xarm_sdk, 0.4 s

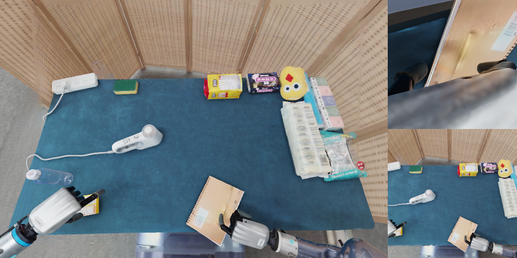R 200 -159 39, 37 33 -87, 7 92 38, 67, tips 13 78 140, 6 137 153, -5 80 82, -21 78 76, -36 78 70. L 239 320 140, 13 -31 -94, 71 -64 30, 95, tips -8 65 145, -2 154 153, 12 74 84, 26 81 77, 40 82 66. Camera 269 -17 749, 36 1 -93, 2 -100 0
right.set_servo_cartesian([200.0, -159.4, 38.9, 156.3, 18.6, 167.4])
right.set_gripper_position(558)
right.move_thumb(12.7, 77.7, 139.7)
right.move_index(5.7, 136.8, 153.1)
right.move_middle(-5.4, 79.7, 82.2)
right.move_ring(-21.4, 78.5, 76.1)
right.move_little(-36.0, 78.3, 70.4)
left.set_servo_cartesian([238.8, 319.6, 140.5, 162.1, 8.1, 45.5])
left.set_gripper_position(802)
left.move_thumb(-8.4, 64.7, 144.8)
left.move_index(-2.1, 153.9, 152.7)
left.move_middle(11.9, 74.4, 83.8)
left.move_ring(25.8, 81.0, 76.7)
left.move_little(40.4, 82.3, 66.1)

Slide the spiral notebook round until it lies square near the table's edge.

right.set_servo_cartesian([217.1, -140.2, 28.6, 156.4, 18.5, 167.3])
right.set_gripper_position(529)
right.move_little(-36.0, 78.3, 70.3)
left.set_servo_cartesian([238.8, 319.8, 140.3, 162.1, 8.1, 45.5])
left.set_gripper_position(844)
left.move_thumb(-8.4, 65.4, 144.6)
left.move_index(-2.0, 153.5, 152.7)
